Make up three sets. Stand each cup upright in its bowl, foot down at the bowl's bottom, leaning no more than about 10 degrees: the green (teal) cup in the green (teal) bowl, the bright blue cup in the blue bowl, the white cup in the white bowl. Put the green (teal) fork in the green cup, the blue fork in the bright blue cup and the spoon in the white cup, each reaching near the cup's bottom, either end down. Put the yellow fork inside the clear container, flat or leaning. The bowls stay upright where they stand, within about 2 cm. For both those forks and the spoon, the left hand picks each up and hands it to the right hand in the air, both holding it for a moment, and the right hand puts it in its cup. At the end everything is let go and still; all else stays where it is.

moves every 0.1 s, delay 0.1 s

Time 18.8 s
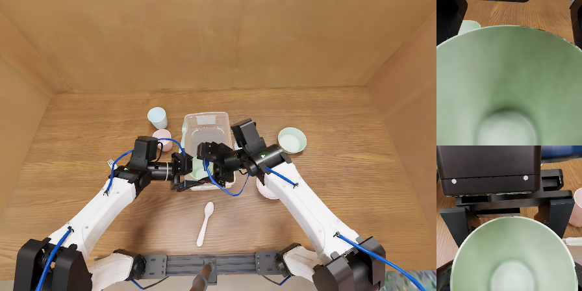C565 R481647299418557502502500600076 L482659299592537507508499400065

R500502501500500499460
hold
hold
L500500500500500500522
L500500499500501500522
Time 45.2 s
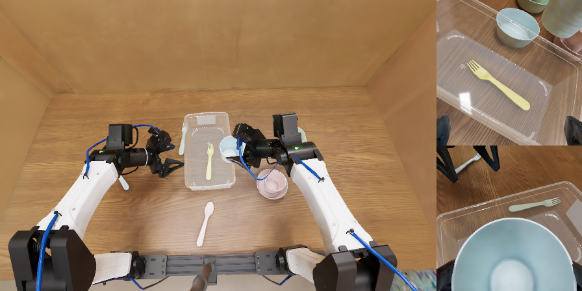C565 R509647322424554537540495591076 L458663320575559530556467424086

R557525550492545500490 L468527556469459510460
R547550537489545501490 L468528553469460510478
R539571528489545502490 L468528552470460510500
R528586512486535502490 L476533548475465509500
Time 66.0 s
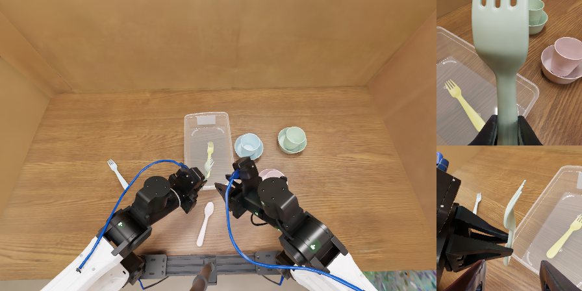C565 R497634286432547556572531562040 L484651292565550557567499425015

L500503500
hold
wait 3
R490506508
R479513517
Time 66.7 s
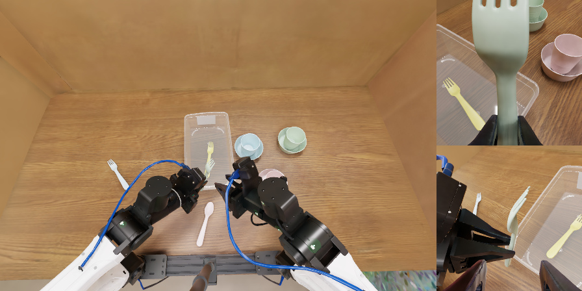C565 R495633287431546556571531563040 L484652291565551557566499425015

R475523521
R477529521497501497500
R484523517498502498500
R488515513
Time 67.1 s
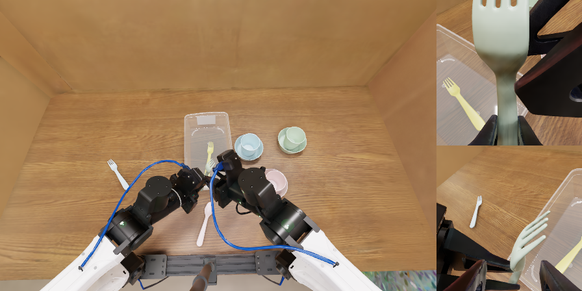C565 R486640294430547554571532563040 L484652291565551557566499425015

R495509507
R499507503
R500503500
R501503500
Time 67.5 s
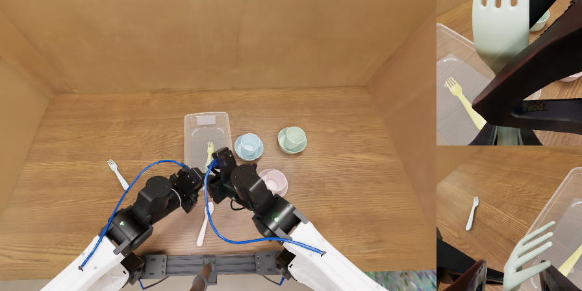C565 R484642296431547555572531562040 L483652292564551558567500426015

R501503500
R500503500
R500502500499500500460
R501502500499500500460
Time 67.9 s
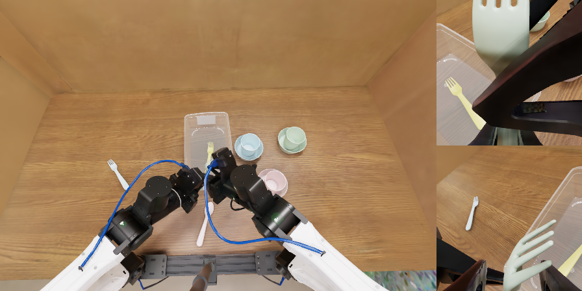C565 R484642296431547555572532562014 L483652292564551558567500426015

R501502500499500500486
R497498496499497501492
R497498496499497501492
R497498497499497502493
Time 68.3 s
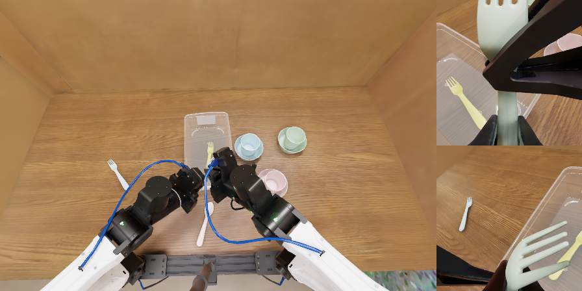C565 R486643297434548557574530560008 L483652292564551558567500426015

R497498497499497502493
R497498496499497501493
R497498496
R497498497
R497498497
R497498497
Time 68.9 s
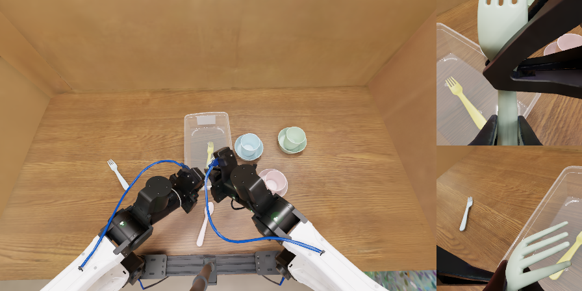C565 R486643297433548557574530560008 L483652292564551558567500426015

R497498497 L501499500500501499528
R497498497 L501499500500501499528
R498498498 L500500500500501500520
R505498506502505499493 L498501502
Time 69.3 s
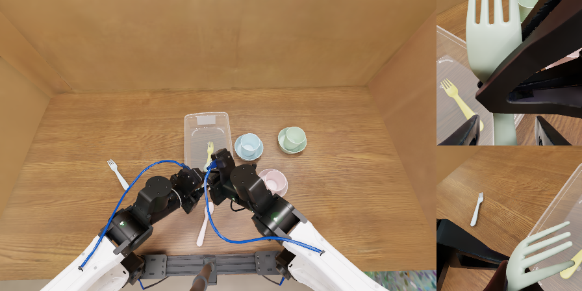C565 R483643294428548550568534565007 L484652291566550556565498424042

R507498509503507498493 L497501503
R507499510503507498493 L496501504
R507499509503506498493 L487494495
R506499508502505498493 L478487486
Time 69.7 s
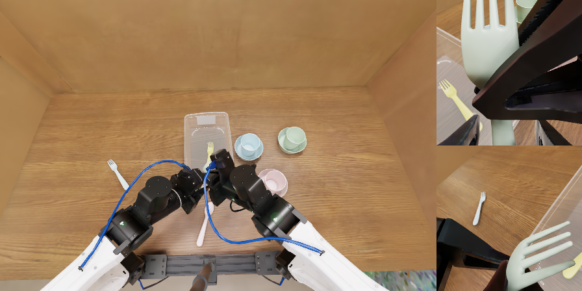C565 R483643294429548552569533564007 L484653290566552555565498424042

R505498506502504499493 L458481484496491500500
R503498504501503499493 L444479488492485499500
R513492496 L438487502485476498500
R523485488 L439494513481471497500
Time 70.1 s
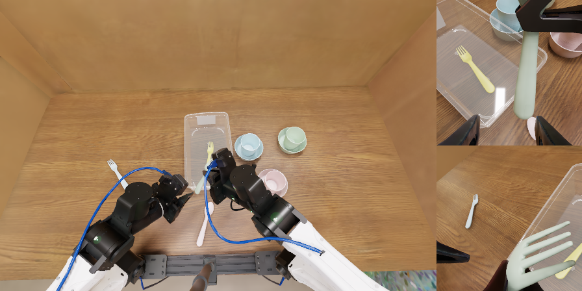C565 R485644295432550554572531562007 L465652285553562558576494436042

R540480499502505498493 L440504518478468497500
R552480515504508496493 L440511519476467498500
R557488531504510493493 L440511520476467498500
R557496537504509490493 L439510521476466499500
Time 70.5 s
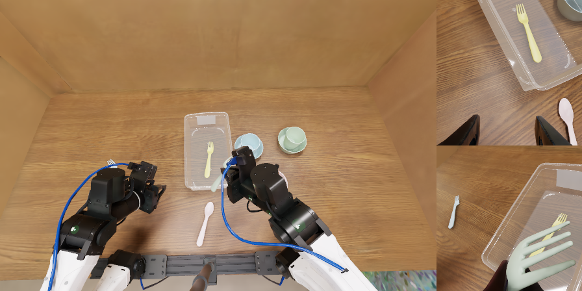C565 R504639299444553564583527549007 L443658290530580552595482473042

R556499540503509489493 L437511521477466499510
R556502541503508488493 L435513521476465501510
R556503542502508488493 L432512520476464503505
R556502542502508488493 L431513520476463504500
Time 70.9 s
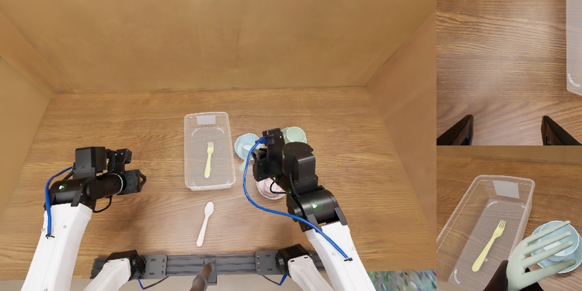C565 R526639314465557574593516533007 L423664296515594531597479515052

R557502544502509488493 L429516519475463506500
R558501545502509487493 L428518519475462507500
R560500547503510487493 L442529515481469507500
R562500547503512486493 L456538510487476506500
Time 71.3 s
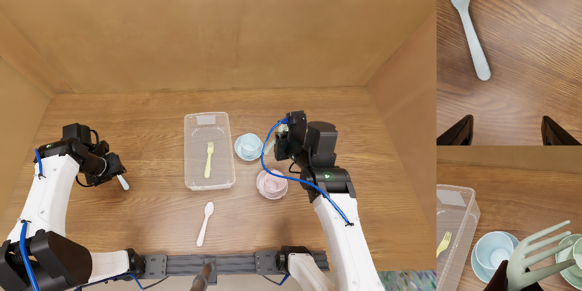C565 R546640330483560578598504519007 L403673303506600506585492552052

R564501546502514486493 L474534504492485505500
R566502546502515486493 L485527501496491504500
R556514538501512488493 L492515498498494503500
R545526529500510490493 L495509494497495502500
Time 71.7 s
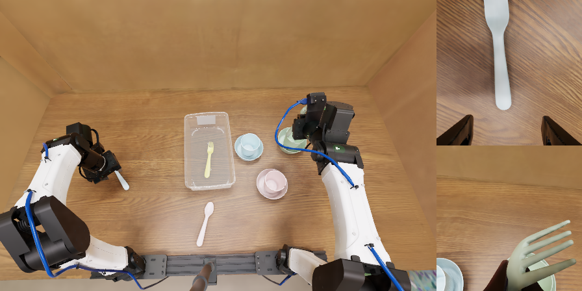C565 R567641345504558581600491502007 L398682306502600503580497560052

R526532515499505494493 L495505494497496502500
R514533506498502497493 L495505495497496502500
R506531498496500499493 L495505495497497502500
R503527496495500500493 L496505495497497501500
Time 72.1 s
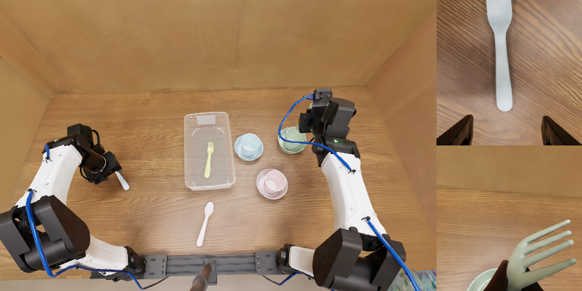C565 R573646350511555583599486497007 L397682305502600502580498561052

R503522497495500500493 L496504496498497501500
R503518497496500500493 L497502497
R502518497496499500493 L499501499
R502518497496499500493
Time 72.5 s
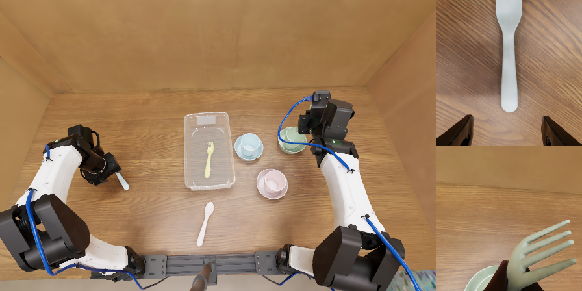C565 R573647350511556582599485497007 L396683304501600500578499563052

R502516498497499500493
R500510499
R499504499
hold
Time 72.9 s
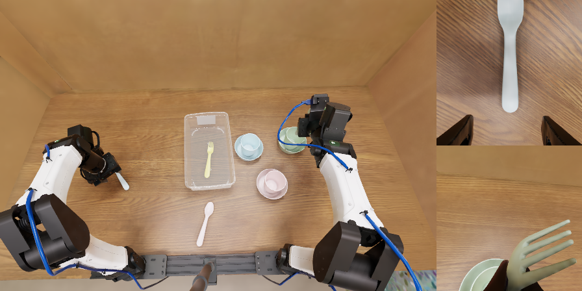C565 R574651349511559580599485497007 L396683304501600500578500563052

hold
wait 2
R500513500 L501512500
R500527501 L501523500
R499546500 L502534497
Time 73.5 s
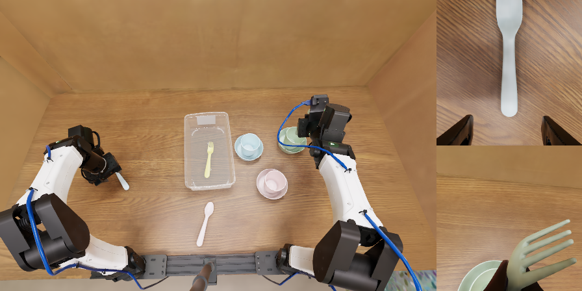C565 R574653349512556582599484497007 L396687305500600502578499563052

R499557500497500502493 L503538496
R499552498496500502493 L503532497
R498541498497500502493 L502525497
R499527499 L501517499
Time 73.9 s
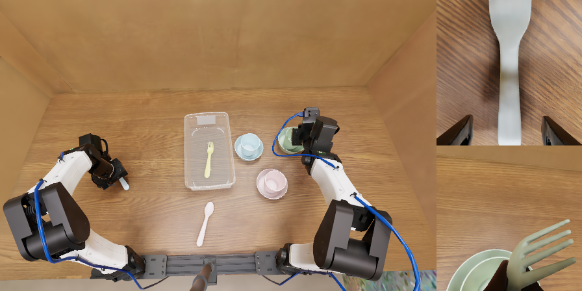C565 R574670349512558581599485497007 L397699304501600500578499563052

R499521500 L501514499
R499514500 L501508499
R498508500 L501505499
R499502500500500501529 L501505499499500500460
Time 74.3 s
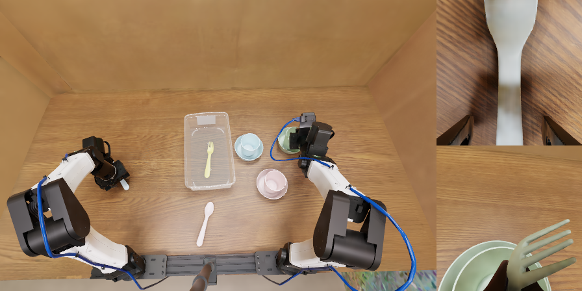C565 R574675349512558580599485497007 L397701304501600501577499563052

R499501500500500501529 L501505499499500500460
R499501500500500501519 L503505498499500499469
L504505497499500498484
L503505497499500498485
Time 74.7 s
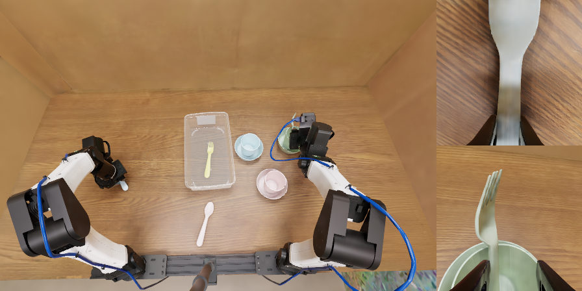C565 R574675349512558581599485497035 L396701305499600501577500563016

L504505497499500498485
R497493488 L504505497
R495484476 L504505497
R485468460500497502500 L504490497
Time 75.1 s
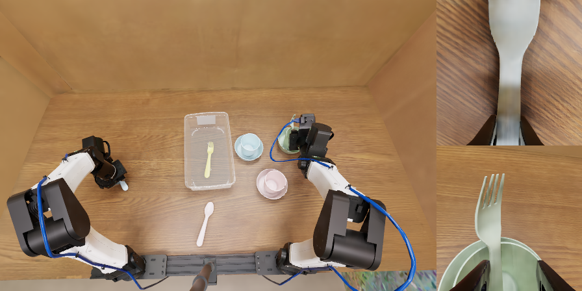C565 R573677345511561578599486498035 L396701305499600501577500563016

R477450454503494503500 L505476496
R461445453505489506500 L516457497506506498490
R448451455504485509500 L525439504515512499490
R440458455503482512500 L543437507528520499490
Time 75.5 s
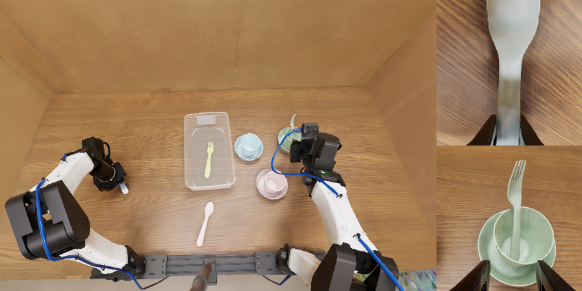C565 R564663329502562578600491504035 L399694301501600500579499562016

R433460456502480513500 L561448502532528498490
R432460455502480514500 L571461496532533496490
R432460455502480515500 L573464495532534496490
R434456455503480515500 L573464494533535496490
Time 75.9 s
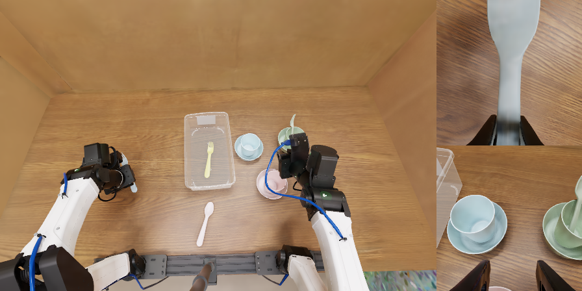C565 R543654313477563574597505525035 L419682300507594533593482533016

R435452455503481515500 L574464493533535496490
R436447456504481515500 L574464491533535496490
R437446455504482516500 L573465489532534496490
R439448453502483516500 L572465488532533497490
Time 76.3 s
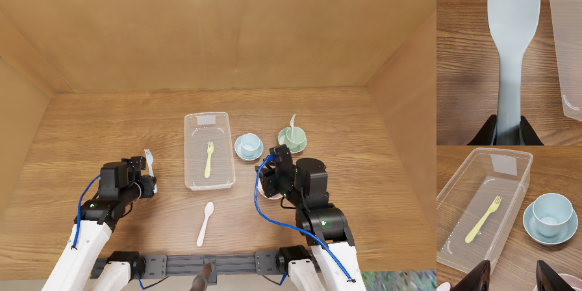C565 R522644298452558566587518547035 L443672298527576559596474489016

R441450452501485516500 L571466487532532497490
R448466466500490514500 L569468486531531498490
R455482480500495511500 L565469485530530499490
R471497498500501507500 L555473487527525501490
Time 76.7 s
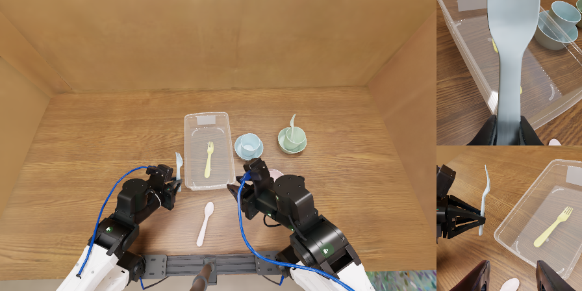C565 R500632284430547554570529565035 L468663294555550567582480447016

R484513507498504502500 L546476489525522501490
R496516509497506499500 L535482491520517502490
R500507505499504499500 L528485492517514503490
R502499502501503500500 L517488494512509502490
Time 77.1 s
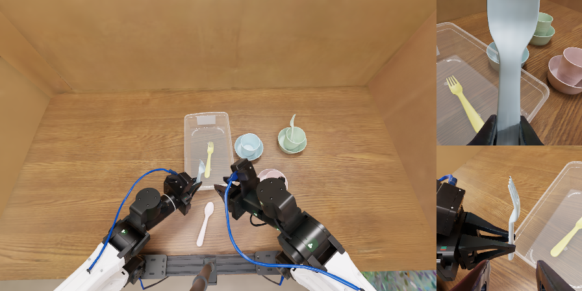C565 R496636285430548553571533563035 L481658292569535563569493428016

R502497500 L509490496508505502490
R502497500 L503491497506503501490
R502497500 L503490498505502500490
R501498500 L502490499505502500490
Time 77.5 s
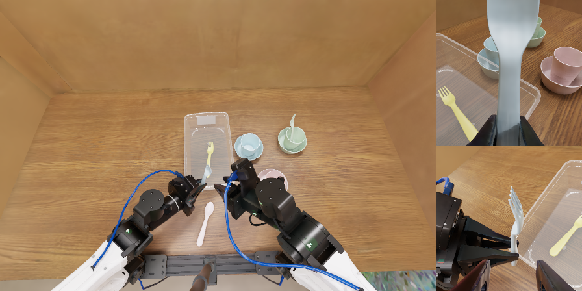C565 R496636286431548554571532562035 L483658291571534562567496426016

L502490499505502500490
L502491499504501500490
L501491499503501499490
L501492500
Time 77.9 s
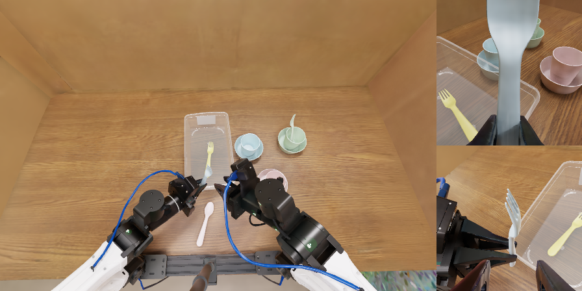C565 R496636286432548555572532562035 L483657291572533562566499424016

L500494501
L500496501
L500496501
L500496501
L500496501
L500497501
L500497501
L500497501
L500497502
L500498501
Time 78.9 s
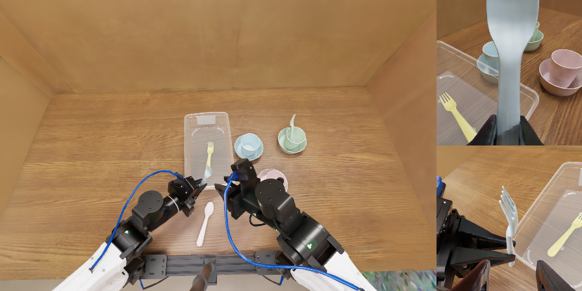C565 R496636286432548555572532562035 L483656291572532562565499424016

hold
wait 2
R489507508
R479514516
R474523520
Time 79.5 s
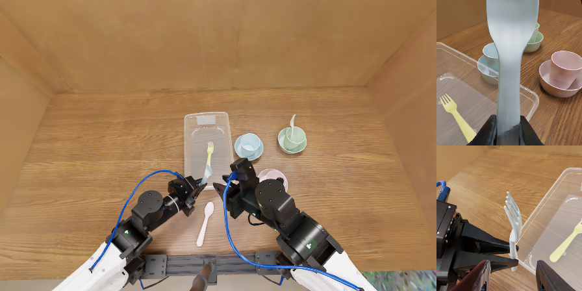C565 R492634287429543556570532564035 L483656291572531562565499424016

R476531522496501497500
R482525518497502497500
R486519514498502498500
R493511509
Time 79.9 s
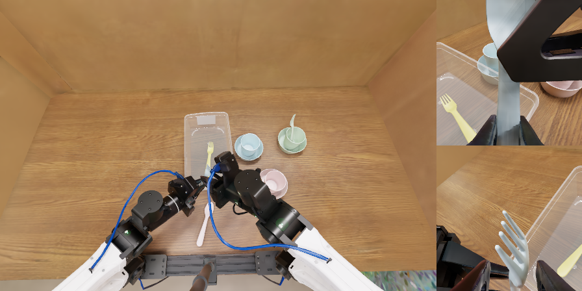C565 R484642294430546554570532564035 L483656291572531562565499424016

R498509505
R501507503499502498465
R501506503499501499465
R500506502499501499489
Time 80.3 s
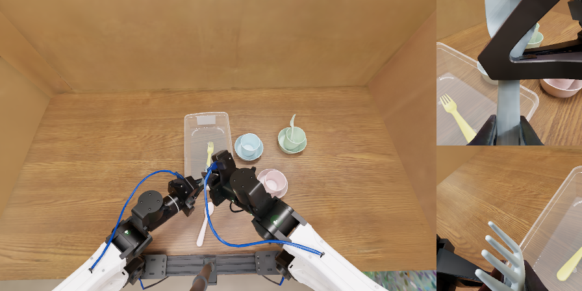C565 R484643294430546555571534562009 L483655291572531562566499424016

R500506502500500497491
R501506502501500497491
R501506502501500497491
R501506502501500497491
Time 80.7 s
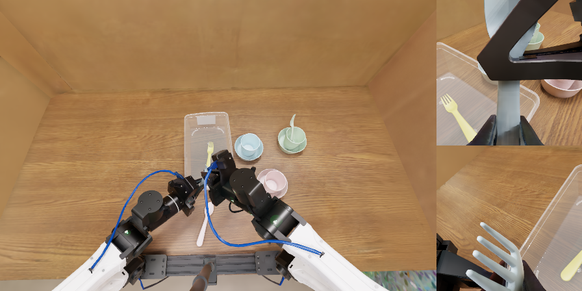C565 R483643294430546555571534562009 L483655291572531562566500425016

R501506502501500497491
R502505501
R502505501
R502504501 L501499499
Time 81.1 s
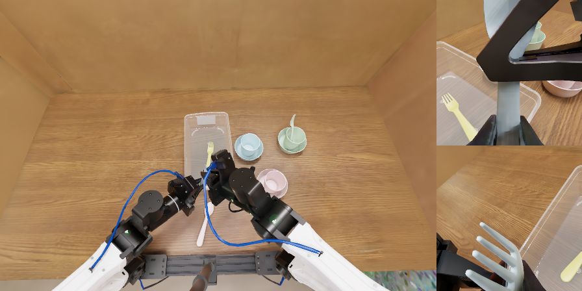C565 R483643295430546555571534562009 L483656291571532563566500425016

R502504501 L501499499
R502504501 L502499499500501500527
R502504501 L502499499500501500527
R502502501 L501499499500501500520
R499490500499500504492
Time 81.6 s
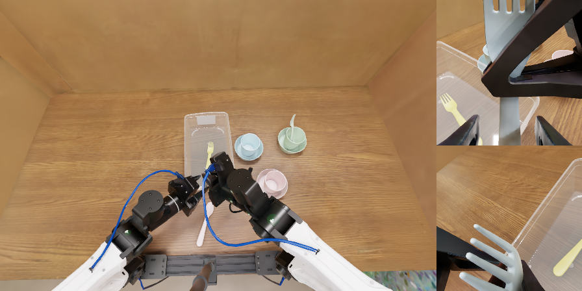C565 R484648295433550555573527563008 L484656291572532562565499424042

R497486498499500506492
R497486498499500506492
R497487498499500506492 L489496492
R497487499499499505492 L478492482
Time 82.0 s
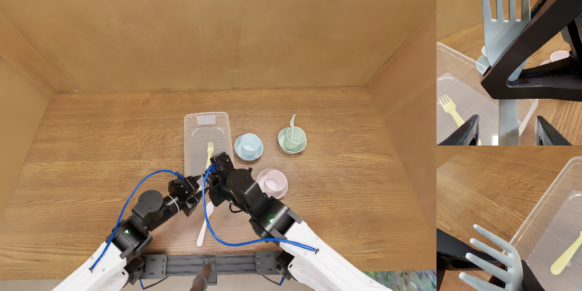C565 R484647295433550556573529562008 L483656290572533561565499424042

R497489499500499504492 L475492469492495505500
R497490500500499503492 L477500461482491511500
R510486493 L488506466476485515500
R522482487 L495508476474479517500
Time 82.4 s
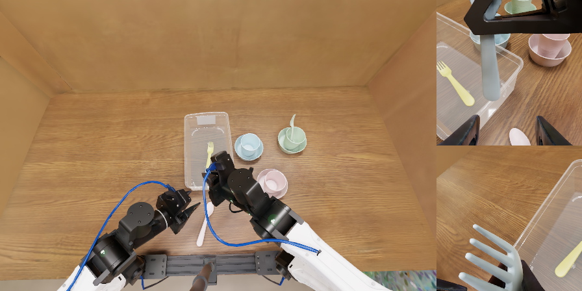C565 R485645294432549555572531562008 L476656274566554553566493425042

R536483507502504499492 L498516484472475520500
R541486531503507496492 L499521487471472521500
R543499552502508492492 L501521486471471520500
R540507559501507490492 L504519483471472519500
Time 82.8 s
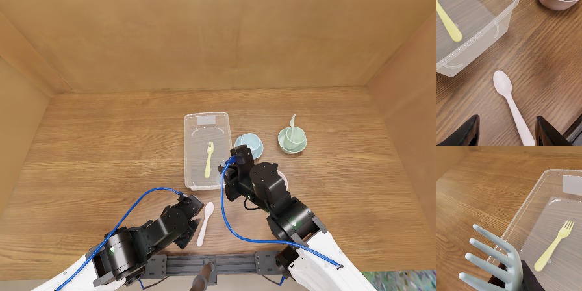C565 R500639302440548564580530552008 L477662265535586536580492441042

R539511562500506489492 L507524479471473519510
R538511563500506489492 L509526476470475518510
R539508564501506489492 L509538477474479515505
R540508565501507489492 L508546479478483512500
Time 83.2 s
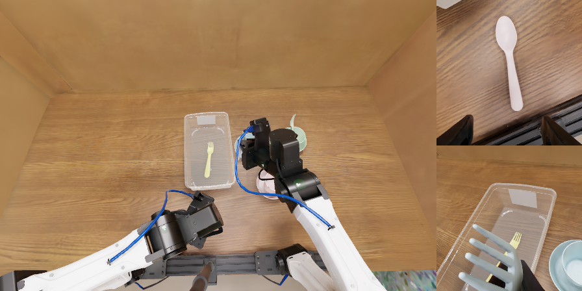C565 R515641325454555569589524540008 L479671258507599511593498464052

R533519554502505490492 L503542484486489507500
R526530544502504492492 L499537489492494504500
R514536524500501493492 L493526491496497504500
R507538511498500495492 L491518492497498505500
